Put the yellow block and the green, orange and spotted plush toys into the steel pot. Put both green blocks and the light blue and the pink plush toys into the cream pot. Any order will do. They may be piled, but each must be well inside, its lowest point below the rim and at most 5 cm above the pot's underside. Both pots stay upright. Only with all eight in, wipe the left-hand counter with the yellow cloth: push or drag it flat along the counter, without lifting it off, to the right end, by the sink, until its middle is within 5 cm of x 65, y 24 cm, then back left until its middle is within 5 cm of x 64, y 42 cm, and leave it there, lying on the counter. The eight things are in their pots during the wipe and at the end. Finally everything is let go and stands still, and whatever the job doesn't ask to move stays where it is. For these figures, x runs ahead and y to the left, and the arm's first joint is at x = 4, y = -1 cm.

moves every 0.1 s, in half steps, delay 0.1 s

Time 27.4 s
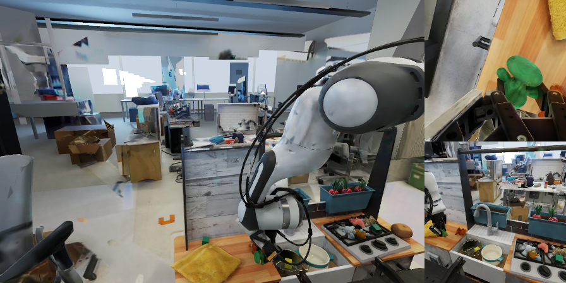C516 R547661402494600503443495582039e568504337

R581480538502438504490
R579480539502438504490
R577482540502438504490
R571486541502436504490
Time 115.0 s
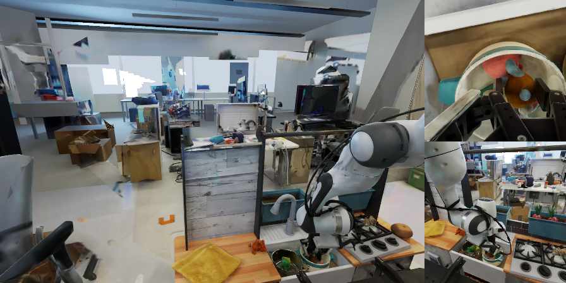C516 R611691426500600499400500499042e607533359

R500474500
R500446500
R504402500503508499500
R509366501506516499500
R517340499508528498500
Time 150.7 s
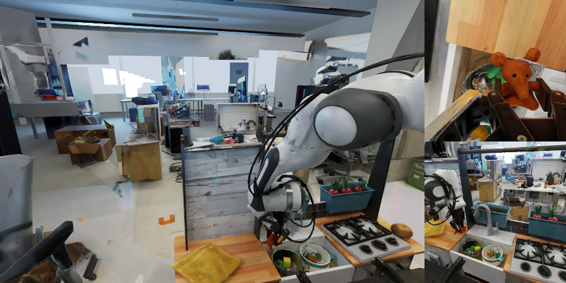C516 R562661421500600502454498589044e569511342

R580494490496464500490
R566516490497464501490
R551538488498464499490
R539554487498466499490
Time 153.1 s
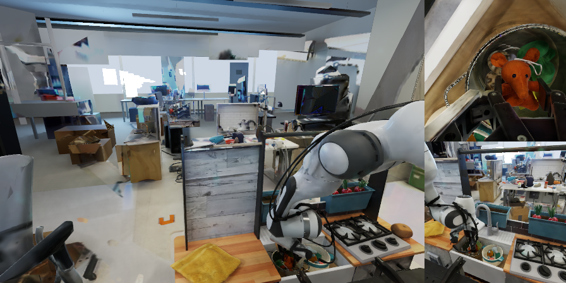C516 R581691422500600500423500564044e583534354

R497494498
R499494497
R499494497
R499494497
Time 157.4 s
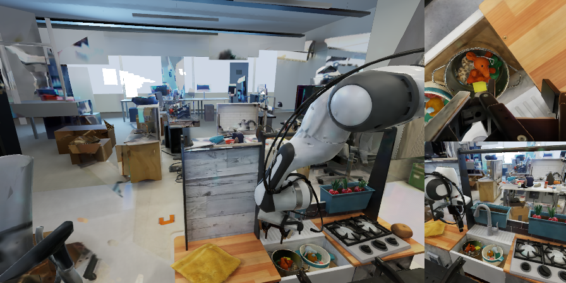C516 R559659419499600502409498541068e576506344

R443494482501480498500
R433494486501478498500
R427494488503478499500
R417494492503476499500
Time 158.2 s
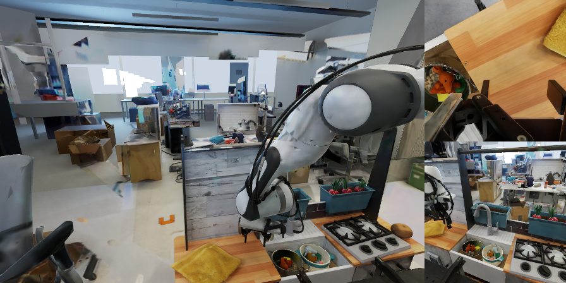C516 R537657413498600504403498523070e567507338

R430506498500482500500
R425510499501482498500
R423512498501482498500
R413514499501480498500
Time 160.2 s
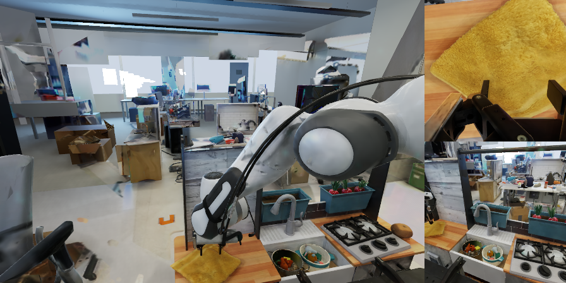C516 R495662405497600506401497490070e553521332

R480526506501490498500
R481522507501490498500
R487518506501492498500
R490514508500494500500
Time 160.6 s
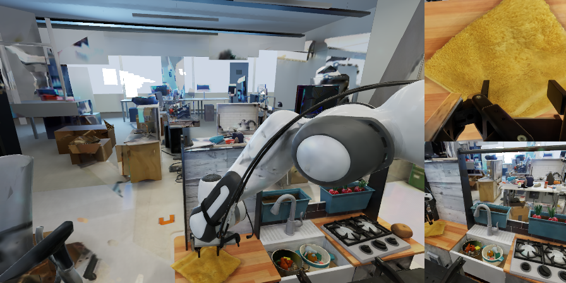C516 R493664405497600506401497487070e552523332

R495512508
R495510508
R495510508
R497510508
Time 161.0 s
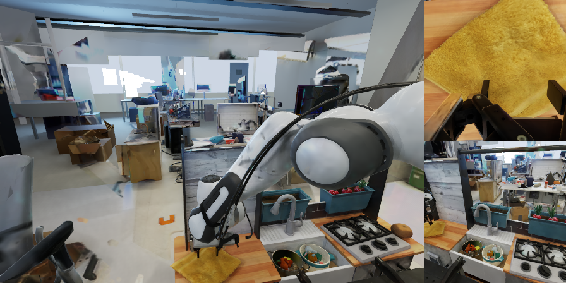C516 R492664405497600506401497486070e552524332

R498508506
R501506506
R502502504
hold
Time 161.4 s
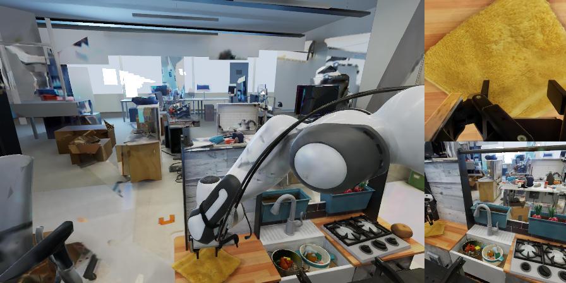C516 R491666406497600506401498485070e552526333

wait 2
R499498497
R499498497
R499498497
R499498497
R499498497
R499498497
R499498497
R499498497
R499498497
R499498497
R499498497
R499498497
R499498497
R499514497
R499532497
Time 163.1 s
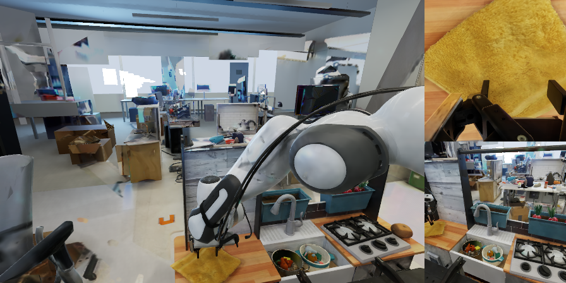C516 R492666406496600506401497485070e552527333

R499552497
R498568499
R495570504
R492568509
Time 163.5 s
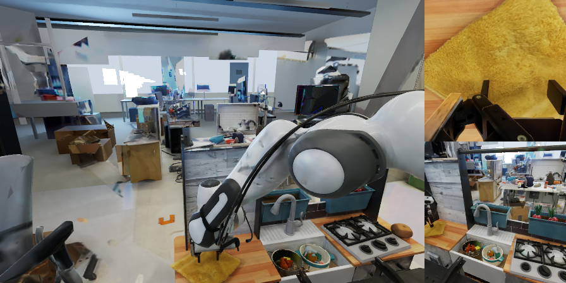C516 R493671404498600504401498485070e552529333

R489550514
R487532516
R487520516505500503500
R491520513
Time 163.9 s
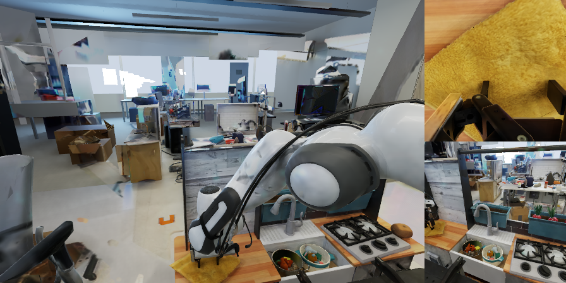C516 R492675404498600504401498485070e551534334

R518520516
R545520519
R575518524
R600518526
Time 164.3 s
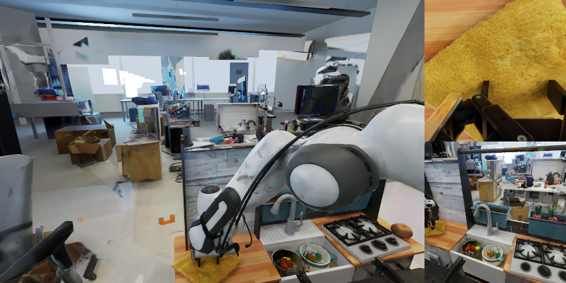C516 R494675406497600505401498485070e552533335

R590518515
R598516506
R602516497
R583514489
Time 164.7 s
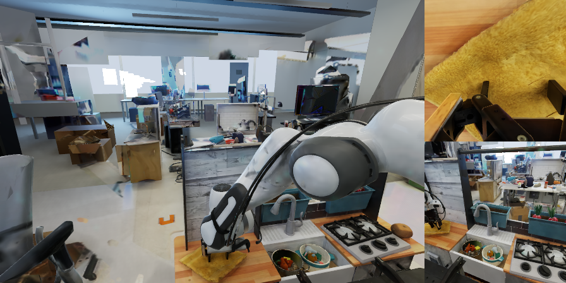C516 R505676412497600507401498485070e556531338

R593514488
R599514487
R585514486
R584514485
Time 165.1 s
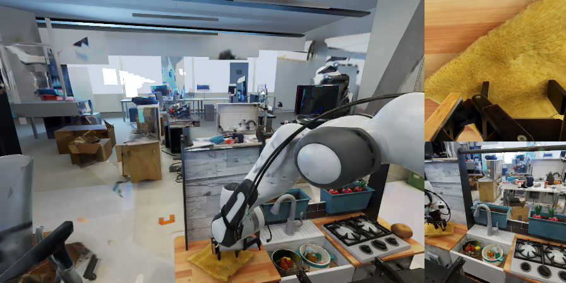C516 R515676414497600507401498485070e560529341

R577514483
R573514483
R566512483
R552512481
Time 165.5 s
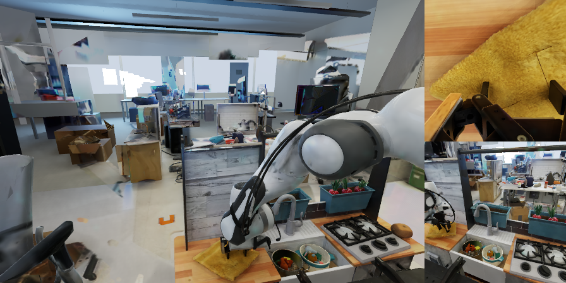C516 R524676415497600506401498485070e563526343

R545510482
R540510483
R540510483
R539510484
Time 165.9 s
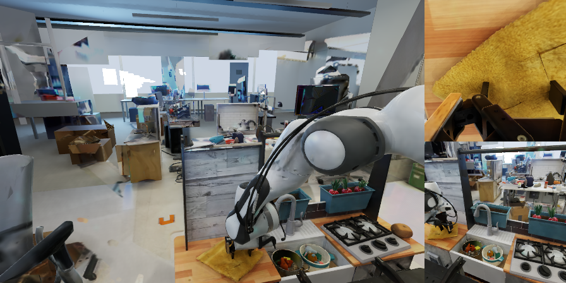C516 R527676415497600506401498485070e565525344

R539510484
R540510485
R536510485
R530510483
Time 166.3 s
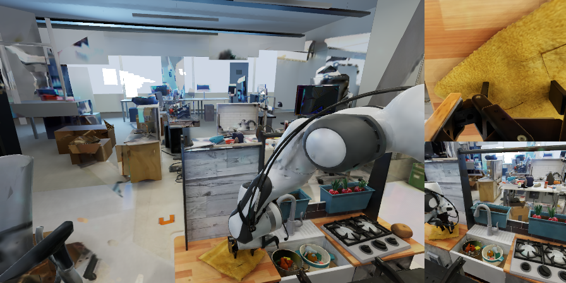C516 R530676415497600506401498485070e566525344

R524510482
R521510482
R519508481
R519508481
R519508481
R519508481
R519508481
R495508478
R472508473
R442508468
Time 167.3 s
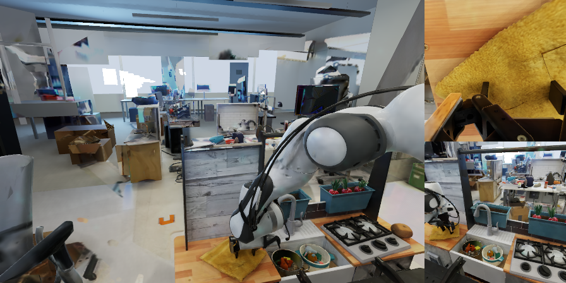C516 R531676415497600506401498485070e566525344

R414510464
R427510470
R422512474
R423512484
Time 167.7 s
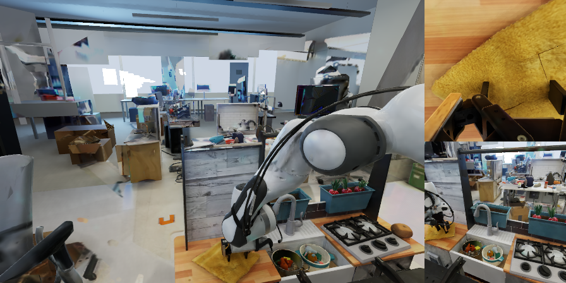C516 R521676411496600506402497483070e562525342

R445512493
R437512495
R434514496
R446514499
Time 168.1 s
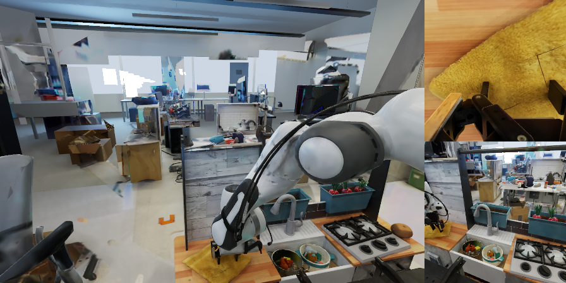C516 R510676408496600505402496483070e558528339

R444514498
R449514498
R453514499
R458514499
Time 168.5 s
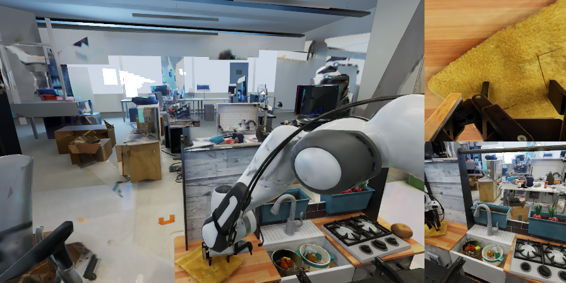C516 R501676407496600505402496483070e555530337

R471514500
R477514502
R482514503
R482514503
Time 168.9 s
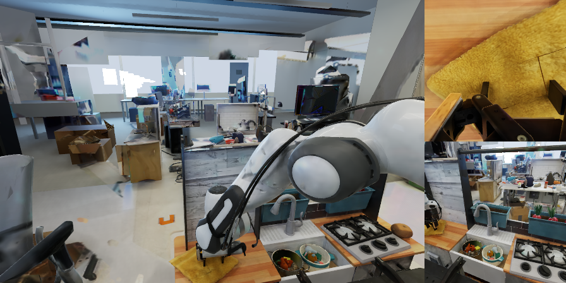C516 R497676406496600505402497483070e553532336

R480514501
R479514499
R479514499
R486514500
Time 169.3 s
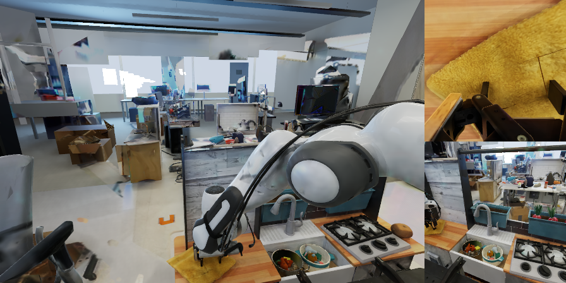C516 R495676406496600505402496483070e553534335

R492514502
R496514502
R501512503
R501512503
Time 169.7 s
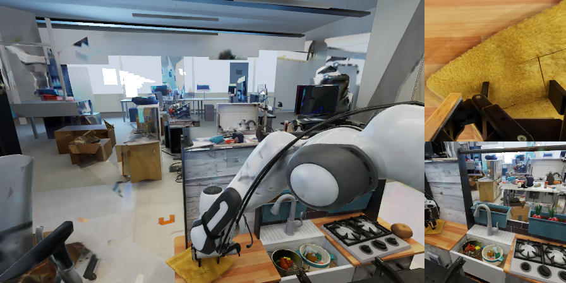C516 R493676406496600505401497483070e552534334

R501512503
R502512501
R502510501
R502510501
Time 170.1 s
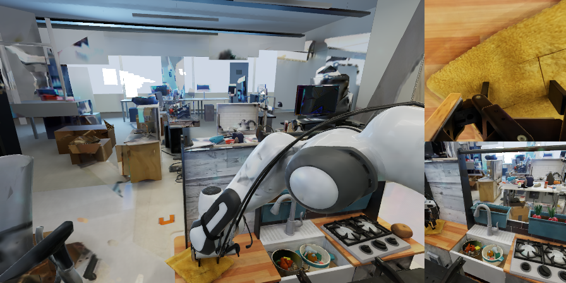C516 R493676406497600505401497484070e552535334

R502510501
R502484501
R502458501
R509414497
R516372489
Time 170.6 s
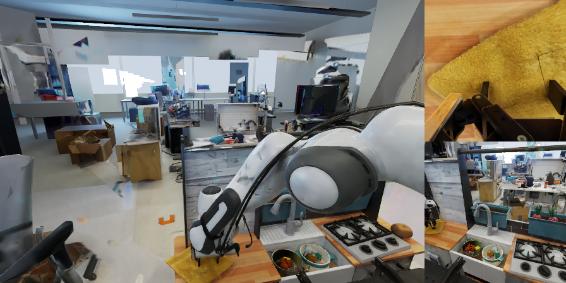C516 R492674407496600506401497484070e552532334

R532344476
R548330459
R550370456
R553394451
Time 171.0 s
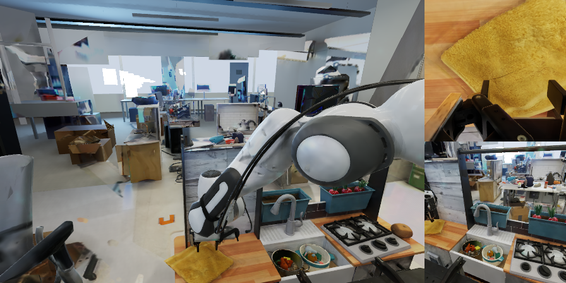C516 R492655408495600508401496485070e553520332

R552418453
R545444460
R536460466
R527472472
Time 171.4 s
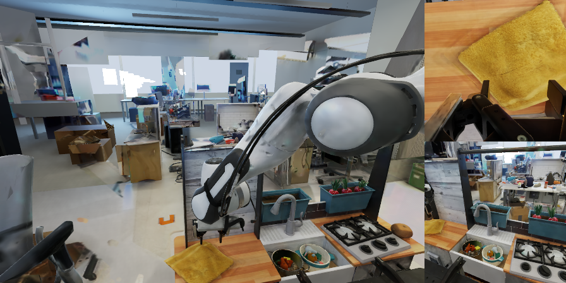C516 R496647405496600506401497486070e555510329

R522480476
R519482481
R518482483
R516482486
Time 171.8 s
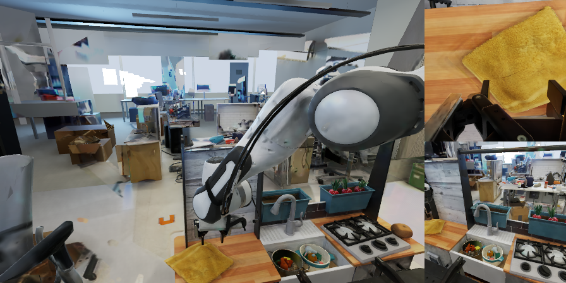C516 R497646403497600506401497486070e556507328

R514488490
R512494493
R507502497
R502506501
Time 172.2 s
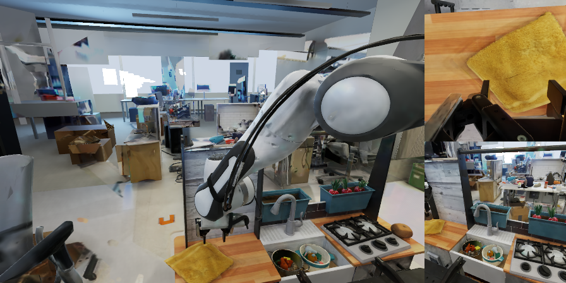C516 R499644401497600505401498485070e556504328

R498506503
R496506507
R496504507
R496504507
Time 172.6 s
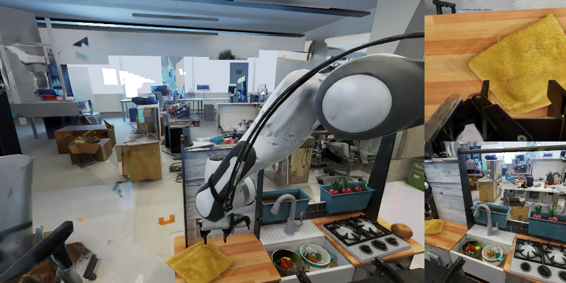C516 R499644401497600505401498485070e557504327

R497504505
R497506505
R497506505
R497506505
R497504505
R495504504
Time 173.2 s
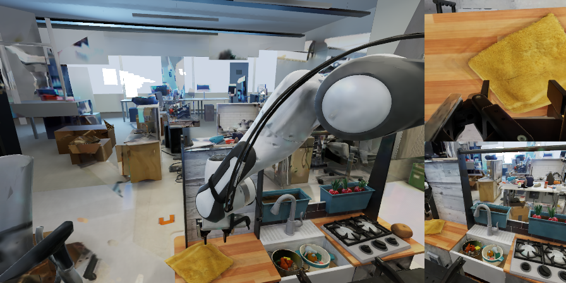C516 R499645401497600506401498484070e556504327

R495502504
R495502504
R498500503
hold
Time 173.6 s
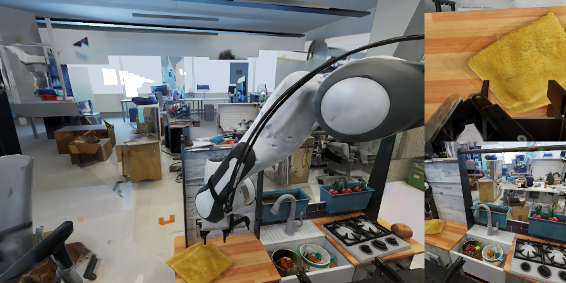C516 R499645402497600506401498484070e556505328

hold
hold
hold
hold
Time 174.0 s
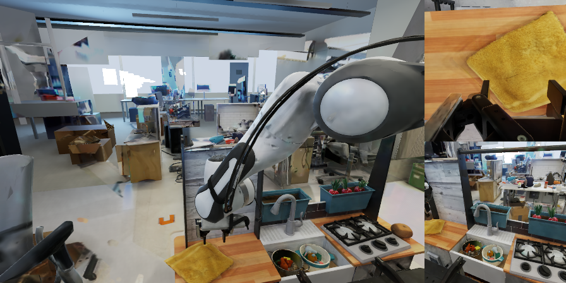C516 R499645402497600506401498484070e556505328

hold
hold
hold
hold
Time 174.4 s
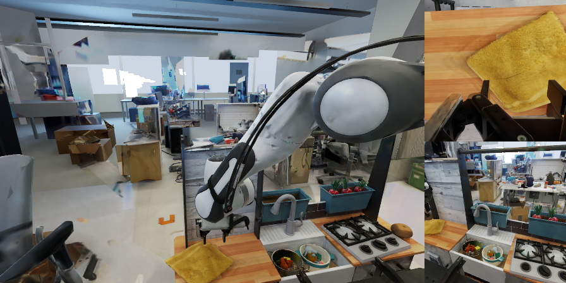C516 R499645402497600506401498484070e556505328

hold
hold
hold
hold
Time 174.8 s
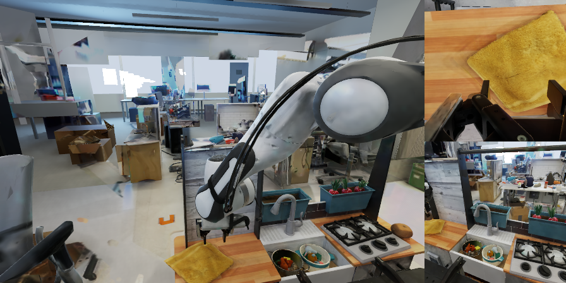C516 R499645402497600506401498485070e556505328

done
